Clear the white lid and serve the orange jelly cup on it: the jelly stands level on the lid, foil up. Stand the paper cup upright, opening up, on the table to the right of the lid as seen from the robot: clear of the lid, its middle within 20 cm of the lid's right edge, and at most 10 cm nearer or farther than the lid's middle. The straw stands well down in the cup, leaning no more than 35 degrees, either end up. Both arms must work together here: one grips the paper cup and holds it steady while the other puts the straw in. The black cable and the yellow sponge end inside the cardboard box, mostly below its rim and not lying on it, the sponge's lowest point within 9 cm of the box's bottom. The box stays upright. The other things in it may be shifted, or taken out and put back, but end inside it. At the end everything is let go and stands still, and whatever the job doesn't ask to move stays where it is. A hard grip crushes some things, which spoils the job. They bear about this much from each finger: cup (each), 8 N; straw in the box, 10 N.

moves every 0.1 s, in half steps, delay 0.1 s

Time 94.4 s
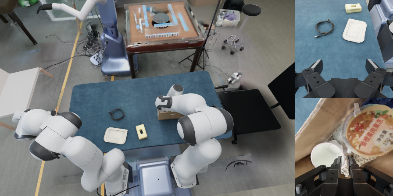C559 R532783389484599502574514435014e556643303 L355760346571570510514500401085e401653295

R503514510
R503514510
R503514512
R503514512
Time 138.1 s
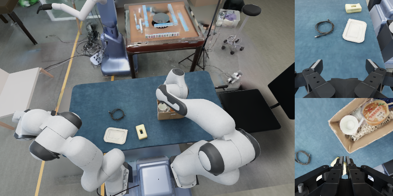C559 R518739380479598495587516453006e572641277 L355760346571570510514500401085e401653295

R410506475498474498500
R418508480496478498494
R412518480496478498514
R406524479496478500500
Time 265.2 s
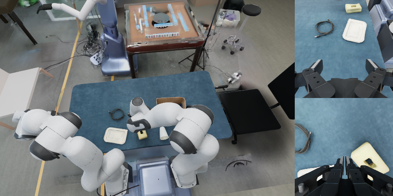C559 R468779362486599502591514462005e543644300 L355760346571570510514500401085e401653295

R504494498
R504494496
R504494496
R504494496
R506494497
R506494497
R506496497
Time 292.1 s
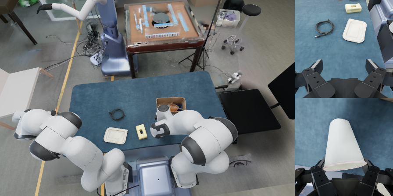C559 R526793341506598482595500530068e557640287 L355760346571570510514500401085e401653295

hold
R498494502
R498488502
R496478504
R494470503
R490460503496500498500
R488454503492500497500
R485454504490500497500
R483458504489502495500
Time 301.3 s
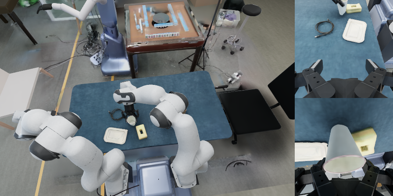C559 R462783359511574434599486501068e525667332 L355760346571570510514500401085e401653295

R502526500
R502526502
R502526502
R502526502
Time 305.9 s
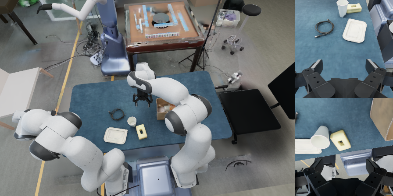C559 R488750378497585447599497490084e544649317 L355760346571570510514500401085e401653295

R586486504515510510500
R594490507515510510500
R578494503513508508500
R582502506513508508500
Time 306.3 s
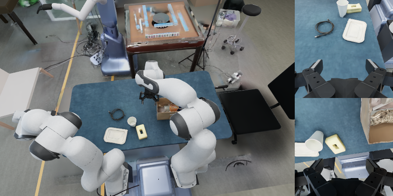C559 R500748381492587452599501486084e549646311 L355760346571570510514500401085e401653295

R584510506513508508500
R592516509513508508500
R576514503511506505500
R578516503509506505500
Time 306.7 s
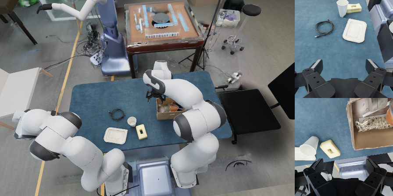C559 R512750384488589456599505484084e552644308 L355760346571570510514500401085e401653295

R580520505511506505500
R588526508511506505500
R574522505509506505500
R576522503509506505500
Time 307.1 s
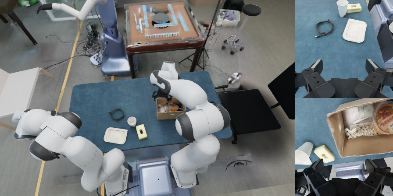C559 R523754387486590459598507482084e555644307 L355760346571570510514500401085e401653295

R578522505511506505500
R586524508511508505500
R572518504509506505500
R572518502509506505500
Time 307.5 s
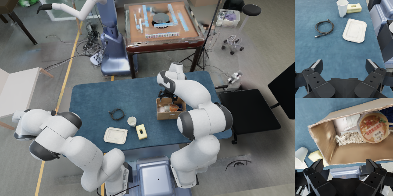C559 R534757390483591462598510480084e557644308 L355760346571570510514500401085e401653295

R566518504509506505500
R562520503510506503500
R556518502508506503500
R546516501508504503500
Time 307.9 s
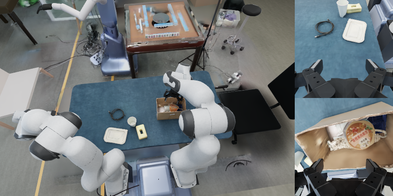C559 R543760392481592465597512479084e559644308 L355760346571570510514500401085e401653295

R538514500506504503500
R532514500506504503500
R528514499504504502500
R526514499
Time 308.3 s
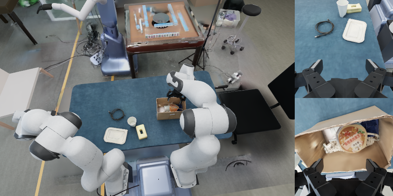C559 R547761393480592467597514479084e560644308 L355760346571570510514500401085e401653295

R524514499
R524516501504504502500
R524516501506504503500
R520514500
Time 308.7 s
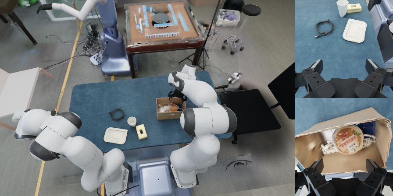C559 R550762393479592468597514478084e560644309 L355760346571570510514500401085e401653295

R514510498
R509508495
R506508497
R504508496
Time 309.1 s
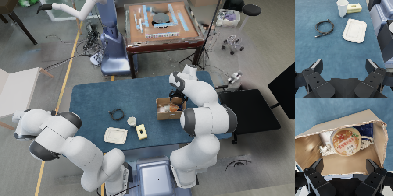C559 R551762394479593469597515478084e560644309 L355760346571570510514500401085e401653295

R505508495
R505506495
R503502494
hold
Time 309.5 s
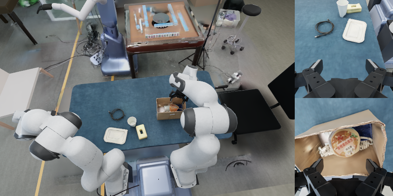C559 R552764393479593469596514478084e561644309 L355760346571570510514500401085e401653295

R496496500
R494494499
R494494499
R492494499
R494494499
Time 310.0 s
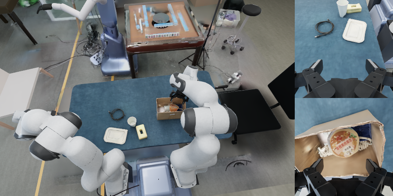C559 R552763393478593470596515477084e561644308 L355760346571570510514500401085e401653295

R496496498
R496498498
hold
hold
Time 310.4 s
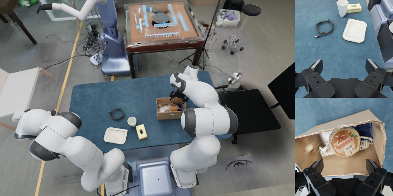C559 R552763393478593470596516477084e561644308 L355760346571570510514500401085e401653295

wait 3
R496512496
R493524491502500498500
R488540484506502497500
R482554480510502497500
R480560478510502497500
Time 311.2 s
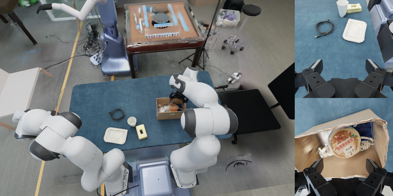C559 R551767392478594472596516477084e560644308 L355760346571570510514500401085e401653295

R481560476508502499500
R482554480
R485550486
R489536495
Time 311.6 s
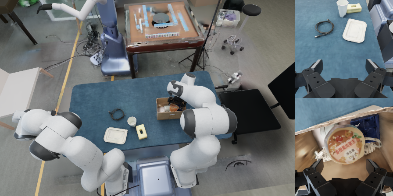C559 R548776388478594476596516476084e560644308 L355760346571570510514500401085e401653295

R490536499
R490536503
R491534505
R491534505
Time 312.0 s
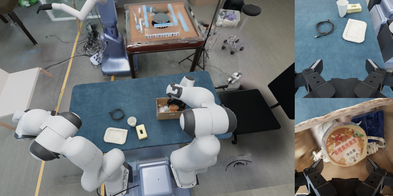C559 R547779386478595476596517476084e560644308 L355760346571570510514500401085e401653295

R491534505
R491532505
R491532505
R491532505
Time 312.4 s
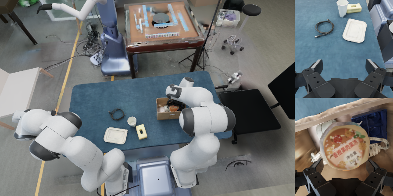C559 R547782386478595476596517476084e559645310 L355760346571570510514500401085e401653295

R491532505
R493526505
R493520507
R495516507
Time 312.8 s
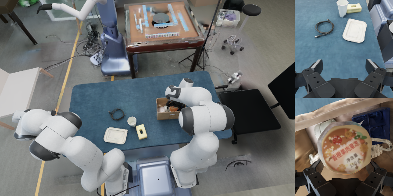C559 R546784385478595476596516476084e559645311 L355760346571570510514500401085e401653295

R495514507
R495514509
R495514507
R495512507
R497510508
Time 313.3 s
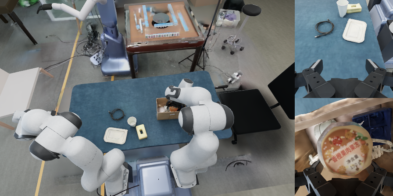C559 R546785385478595476596516476084e559645312 L355760346571570510514500401085e401653295

R499504508
R499500508
R499498506
R500496504
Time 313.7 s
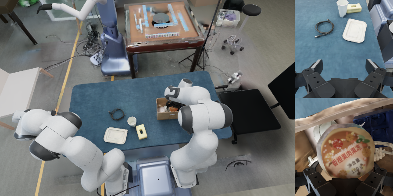C559 R546786386478595476596516476084e558646314 L355760346571570510514500401085e401653295

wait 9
R502500502
R503502506
R505504511
R504506515
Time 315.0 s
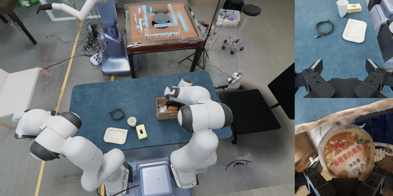C559 R546786387478595476596516476084e558646314 L355760346571570510514500401085e401653295

R505506513
R505506511
R505506507
R505506505
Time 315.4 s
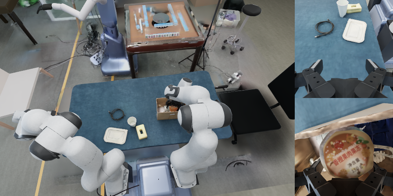C559 R546786388478595476596516477084e558646315 L355760346571570510514500401085e401653295

R506504503500500500492
R506504501500500500492
R506502501500500500493
R506502501
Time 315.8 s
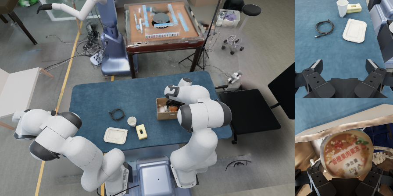C559 R546786388478595476596516477076e558647315 L355760346571570510514500401085e401653295

R506502501
R506502501
R506502501
R504502500
R504502500
R504502500
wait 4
R500496496
R501490492
R499482488
R498474484
R496458483
R494444483
R494416485
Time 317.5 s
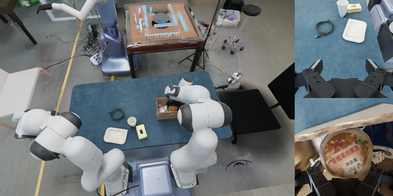C559 R546785388477594476596517476076e559646314 L355760346571570510514500401085e401653295

R491394487
R491374487
R491366487
R494364485501500494500
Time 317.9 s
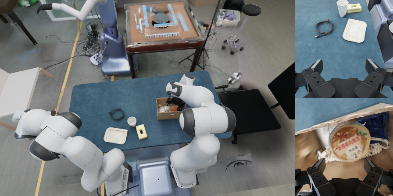C559 R545772388476594475595519477076e560643306 L355760346571570510514500401085e401653295

R494366483501500494500
R496376483501500492500
R498386484501500492500
R500420484501500492500
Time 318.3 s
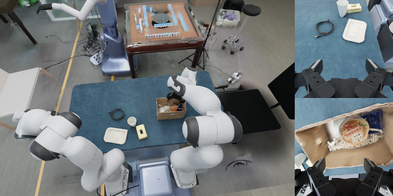C559 R544754388475594476595519477076e561641297 L355760346571570510514500401085e401653295

R500452484501502492500
R500476484501502492500
R500490482499500492500
R500492482499500492500
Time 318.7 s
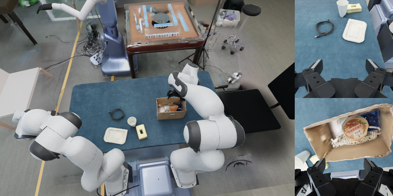C559 R544749389475594476595520477076e561641293 L355760346571570510514500401085e401653295

R500492482499500492500
R498490484501500494500
R493490487
R493492489
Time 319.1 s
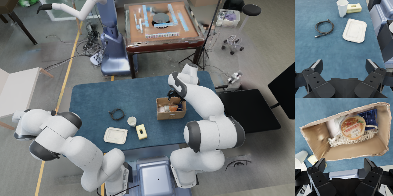C559 R545748387478594476596516477076e562641292 L355760346571570510514500401085e401653295

R495494491
R496498496
R500502498
R502504502
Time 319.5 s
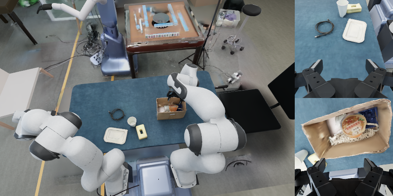C559 R544747386478595476596516477076e562640290 L355760346571570510514500401085e401653295

R502504504
R501504506
R501504506
R501502506
R501502506
R501502506
R501502506
R503516512498498496508
R506530519499496492508
R509554529498492486507
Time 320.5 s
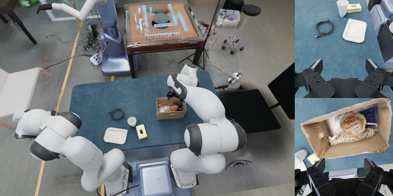C559 R545749386480595476596515478084e561641292 L355760346571570510514500401085e401653295

R508572537496488479500
R505584543495486477500
R501590544493486477500
R498588534494490483500
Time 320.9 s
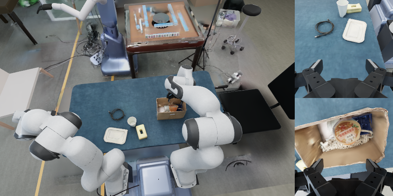C559 R547759390492596474599504484084e560642300 L355760346571570510514500401085e401653295

R497586522495494487500
R497578506497496492500
R497572494
R495566487
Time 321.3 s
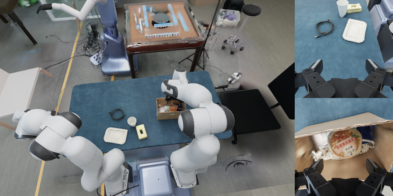C559 R547773392497596472599499487084e558645310 L355760346571570510514500401085e401653295

R496560485
R495544487
R495538489
R495534491
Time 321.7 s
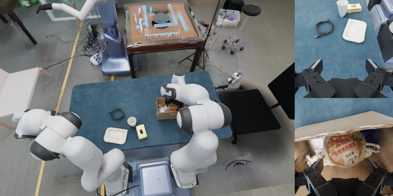C559 R547780390498596472599498487084e557646313 L355760346571570510514500401085e401653295

R495530493
R495528493
R495526493
R495526493
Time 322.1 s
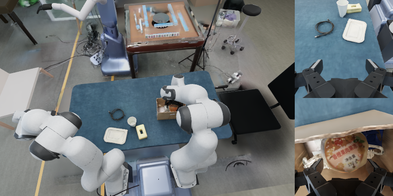C559 R547783389498596472599498487084e557646315 L355760346571570510514500401085e401653295

R495520495
R495520495
R493520495
R493522493
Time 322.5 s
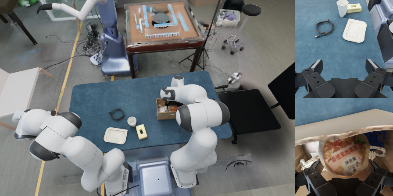C559 R547785388499596472599498487084e556647316 L355760346571570510514500401085e401653295

R493518495
R495514495
R494510497
R494506499
